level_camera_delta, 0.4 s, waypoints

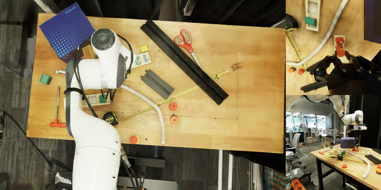R -109 948 200, 0 100 0, -30 0 95, 35. Camera 1023, 0 100 7, 100 0 0

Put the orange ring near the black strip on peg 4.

R499503500500500500465
